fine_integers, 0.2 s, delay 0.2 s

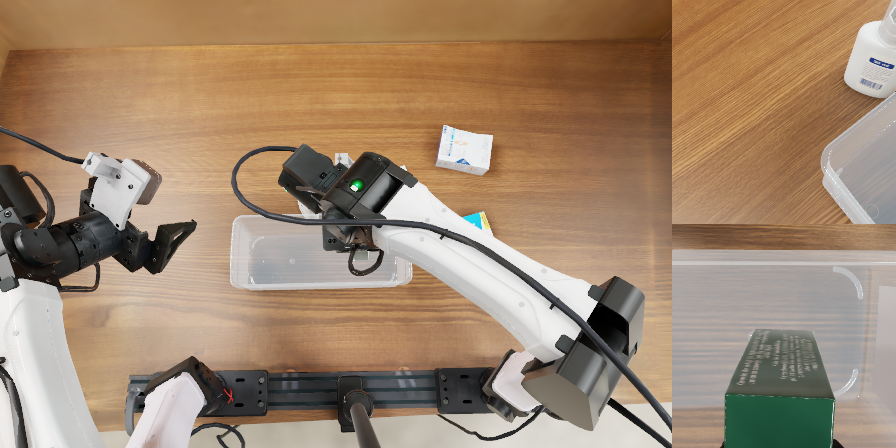R 242 -11 171, 17 -9 -98, 0 -100 10, 24. L 257 268 250, 57 -45 -68, -61 -79 1, 89. Camera 61 30 788, 30 -1 -95, -1 -100 0
24216,-1111,17140,30348,188,2604,2412,25676,26799,25047,25180,-8561,10908,8909

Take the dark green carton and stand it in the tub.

23347,-1889,11444,30157,242,2227,2148,25678,26800,25048,25182,-8548,10905,8876
